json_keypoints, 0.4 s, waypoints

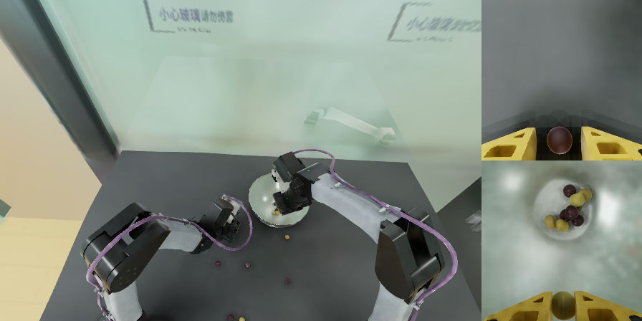R 354 -100 110, 25 9 -96, 37 -93 1, 8. L 341 77 13, 60 -32 -73, -47 -89 1, 23. Camera -74 36 826, 65 2 -76, 5 -100 2
{"right": {"points": [324.0, -110.7, 225.3, 348.6, -87.2, 109.4, 359.0, -113.5, 109.7]}, "left": {"points": [269.2, 116.1, 100.5, 331.5, 58.5, 13.0, 351.3, 96.2, 12.7]}}

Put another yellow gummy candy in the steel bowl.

{"right": {"points": [377.3, -98.1, 150.8, 398.0, -72.7, 34.6, 409.1, -95.5, 34.4]}, "left": {"points": [268.3, 115.1, 96.7, 329.8, 56.5, 9.2, 350.3, 95.1, 8.6]}}
